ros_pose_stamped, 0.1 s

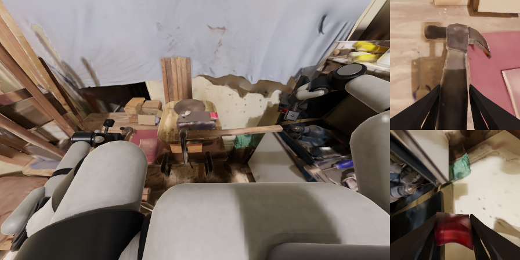R 553 -425 239, 38 -18 -91, 45 89 2, 46. L 517 536 61, 66 -2 -75, -3 -100 0, 41. Base. Camera 62 60 585, 71 0 -71, -1 -100 0
right_pose: {position: {x: 0.5534, y: -0.4249, z: 0.2387}, orientation: {x: 0.229, y: 0.949, z: -0.041, w: 0.211}}
right_gripper: {position: 0.0459}
left_pose: {position: {x: 0.5171, y: 0.5362, z: 0.0610}, orientation: {x: 0.934, y: -0.012, z: 0.356, w: 0.006}}
left_gripper: {position: 0.0406}
base: {forward: 0.0000, left: 0.0000, turn_left: 0.000}

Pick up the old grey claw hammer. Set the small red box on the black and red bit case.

right_pose: {position: {x: 0.5638, y: -0.3962, z: 0.2622}, orientation: {x: 0.171, y: 0.963, z: -0.021, w: 0.208}}
right_gripper: {position: 0.0000}
left_pose: {position: {x: 0.5171, y: 0.5363, z: 0.0611}, orientation: {x: 0.934, y: -0.012, z: 0.357, w: 0.006}}
left_gripper: {position: 0.0000}
